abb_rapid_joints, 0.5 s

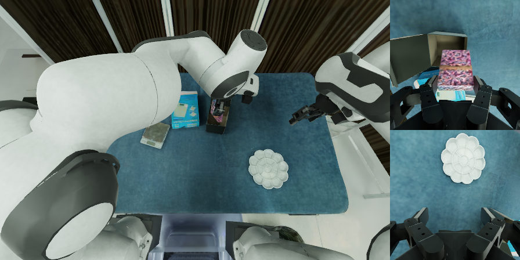R joints 0 -5 -18 -133 10 119 90, 443 -365 233, -8 22 -97, -33 91 24, 85. L joints -4 15 -32 -113 19 120 4, 492 -57 217, 2 16 -99, -99 10 -1, 56. Camera 115 0 870, 38 3 -92, 7 -100 0
T_ROB_R: MoveAbsJ [-0.4,-5.2,-18.3,-133.4,10.3,119.3,90.2], vmax, fine, tool0;
T_ROB_R: g_MoveTo 84.6;
T_ROB_L: MoveAbsJ [-4.4,15.4,-32.1,-112.9,18.7,120.1,4.4], vmax, fine, tool0;
T_ROB_L: g_MoveTo 55.7;

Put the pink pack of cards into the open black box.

T_ROB_R: g_MoveTo 84.8;
T_ROB_L: MoveAbsJ [-9.4,22.1,-30.6,-103.9,26.3,111.6,-1.7], vmax, fine, tool0;
T_ROB_L: g_MoveTo 15.4;
